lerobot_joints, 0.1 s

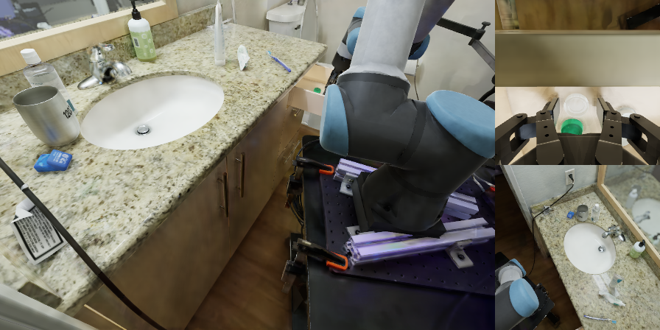R joints -280 -51 108 -149 -80 103, 68 -612 -120, 16 -6 -99, 39 92 0, 45. Camera 297 349 372, 7 -69 -72, -99 -13 4
{"j1.pos": -280.2, "j2.pos": -50.7, "j3.pos": 107.8, "j4.pos": -149.2, "j5.pos": -80.3, "j6.pos": 103.0, "grip.pos": 53}

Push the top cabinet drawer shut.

{"j1.pos": -280.2, "j2.pos": -52.9, "j3.pos": 107.7, "j4.pos": -147.1, "j5.pos": -80.2, "j6.pos": 103.0, "grip.pos": 53}
